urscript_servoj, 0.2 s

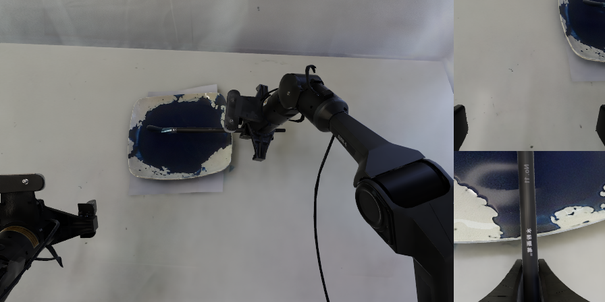R joints 16 134 -110 20 50 -78, 479 -18 47, 23 39 -89, 97 -2 24, 8. L joints -8 49 -19 13 19 -21, 240 294 138, 70 5 -71, 7 -100 0, 99. Camera -5 0 711, 55 3 -84, 5 -100 0
servoj([0.2804, 2.3385, -1.9221, 0.3433, 0.8710, -1.3572]) # right
rq_move(234) # right
servoj([-0.1394, 0.8504, -0.3320, 0.2345, 0.3305, -0.3713]) # left
rq_move(2) # left

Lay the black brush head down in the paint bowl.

servoj([0.2527, 2.4257, -2.0824, 0.3767, 0.9837, -1.4532]) # right
rq_move(255) # right
rq_move(0) # left
